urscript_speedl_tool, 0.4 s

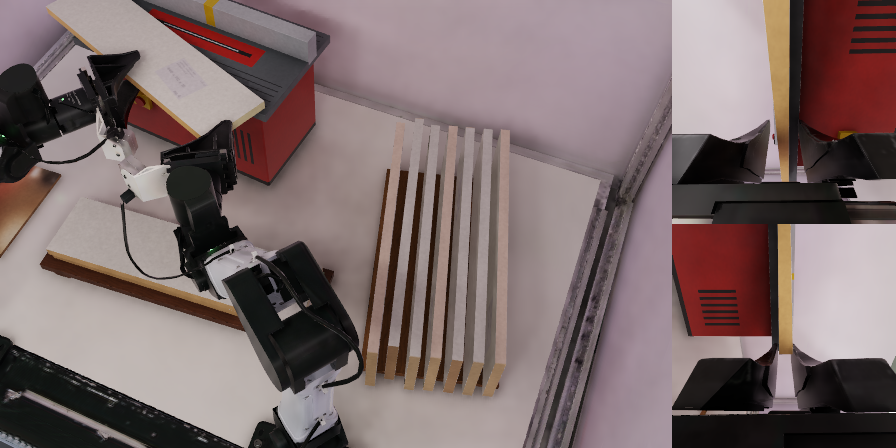R -173 830 753, -14 1 99, -1 -100 1, 15. L -322 833 890, 87 0 49, 1 100 0, 40. Camera 1073, 0 82 58, 100 0 0

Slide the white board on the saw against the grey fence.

speedl(in_tool([0.000, 0.000, 0.000, 0.01, 0.00, 0.01]), a=5) # right
rq_move(255) # right
speedl(in_tool([0.000, 0.000, 0.000, 0.00, 0.00, 0.00]), a=5) # left
rq_move(131) # left
